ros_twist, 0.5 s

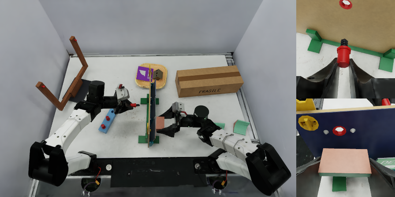R 166 -38 169, 7 100 -6, 99 -7 -7, 64. L 262 103 175, 22 -89 -40, -97 -22 -3, 16. Camera -161 5 959, 51 1 -86, -1 -100 -2

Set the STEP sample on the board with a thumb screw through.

right_twist: {linear: {x: 0.004, y: -0.003, z: -0.001}, angular: {x: 0.00, y: 0.00, z: -0.02}}
right_gripper: {position: 0.023}
left_twist: {linear: {x: -0.170, y: -0.012, z: -0.055}, angular: {x: -0.40, y: 0.39, z: -0.33}}
left_gripper: {position: 0.000}
